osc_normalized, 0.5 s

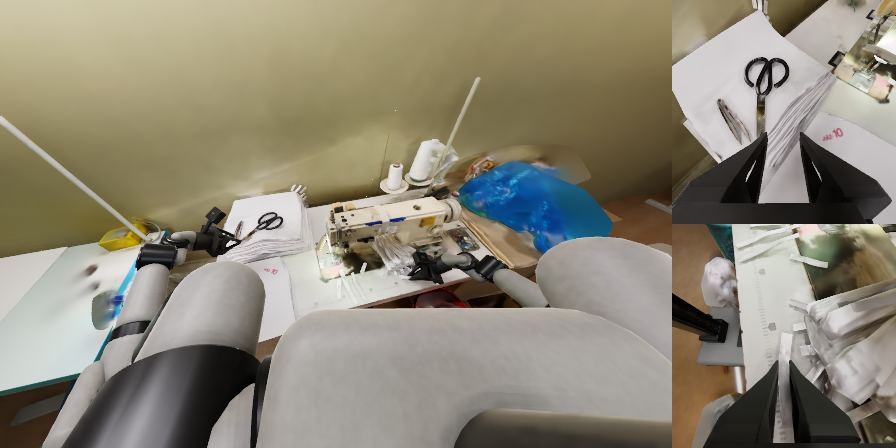R 393 -207 13, -2 67 -74, 100 3 0, 12. L 475 433 148, 58 -44 -68, -61 -79 -1, 39. Base. Camera 63 61 669, 68 2 -74, 0 -100 -2

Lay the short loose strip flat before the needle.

[-0.026, 0.159, 0.190, -0.010, -0.005, -0.206, 1.00, 0.000, 0.000, 0.000, 0.000, 0.000, 0.000, 0.12, 0.000, 0.000, 0.000]
